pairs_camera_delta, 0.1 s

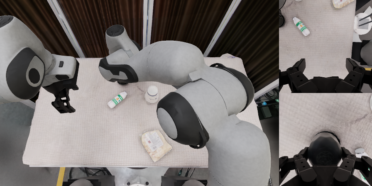R -92 -104 941, 0 40 92, 33 87 -38, 67. L -239 23 623, 15 50 85, 6 86 -51, 85. Camera 879, 1 -41 -91

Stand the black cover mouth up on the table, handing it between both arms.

R: position x=+3 y=-12 z=-56 rotation rx=-2.9 ry=-3.5 rz=+0.2 grip=-40 | L: position x=+15 y=-11 z=+21 rotation rx=-10.2 ry=+4.9 rz=-7.7
